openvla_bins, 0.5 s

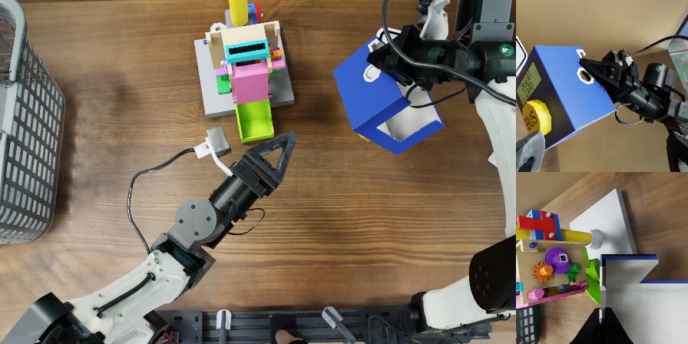R 197 -190 730, -57 -24 79, 74 28 61, 3. L 42 -45 679, 66 -74 8, 4 -7 -100, 80. Camera 903, 0 -29 -96

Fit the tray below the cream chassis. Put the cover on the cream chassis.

99 155 88 116 87 112 0 126 150 102 120 165 155 196
